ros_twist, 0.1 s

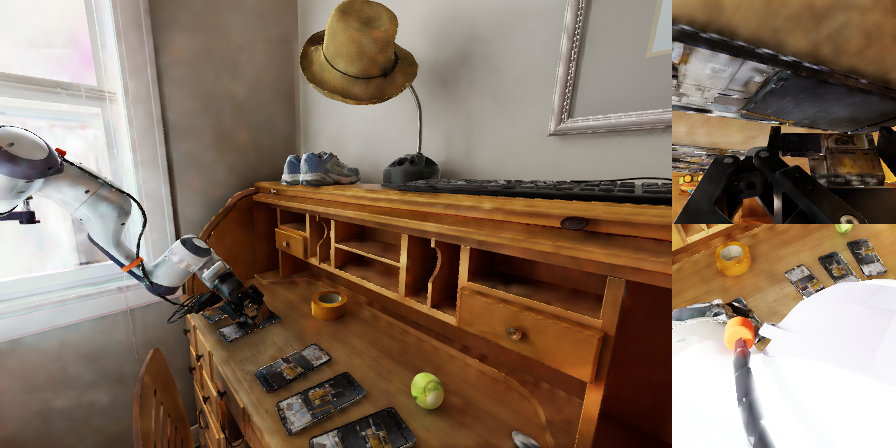R 702 20 197, 24 -74 -63, 95 31 1, 69. Camera 232 -642 638, 78 60 -19, 61 -79 0

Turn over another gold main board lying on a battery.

twist: {linear: {x: 0.000, y: 0.000, z: 0.000}, angular: {x: 0.00, y: 0.00, z: 0.00}}
gripper: {position: 0.028}
